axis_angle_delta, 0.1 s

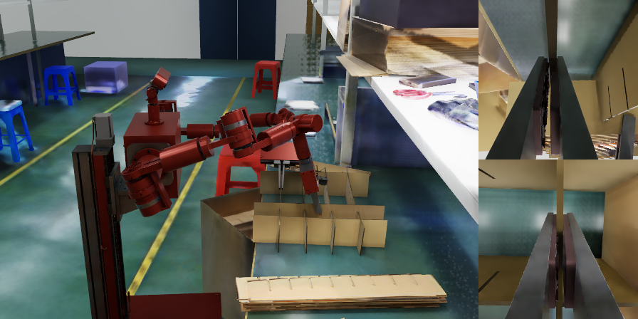R 597 -249 103, 28 -4 -96, -14 -99 0, 2. L 505 -35 97, -11 -70 -71, 99 -16 1, 2. Base. Head 0 35. Camera 250 -1724 821, 6 94 -34, 100 -6 0

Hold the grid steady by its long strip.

right position: 0.0 -0.1 -1.5; gripper: 0.0
left position: 0.0 0.0 0.0; rotation: 0.16 -0.34 -0.93 0.1; gripper: 0.0
base: 0.0 0.0 0.0
